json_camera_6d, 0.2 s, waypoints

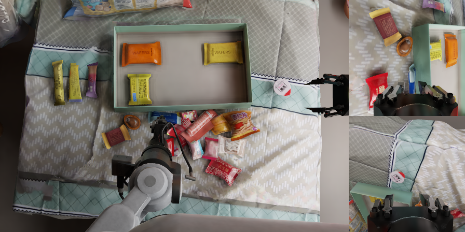R 322 -48 1101, -59 -1 81, 3 100 4, 54. L -33 17 1167, 4 -43 90, 5 -90 -43, 28. Camera 1176, 0 -21 -98
{"right": {"position": [0.322, -0.048, 1.101], "rotation": [0.806, -0.046, 0.590, 0.031, 0.999, 0.036], "gripper": 0.054}, "left": {"position": [-0.033, 0.017, 1.167], "rotation": [-0.998, -0.059, 0.014, 0.047, -0.900, -0.434], "gripper": 0.028}}

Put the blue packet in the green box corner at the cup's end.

{"right": {"position": [0.322, -0.048, 1.101], "rotation": [0.806, -0.046, 0.590, 0.031, 0.999, 0.036], "gripper": 0.054}, "left": {"position": [-0.032, 0.011, 1.170], "rotation": [-0.998, -0.059, 0.016, 0.046, -0.897, -0.440], "gripper": 0.027}}
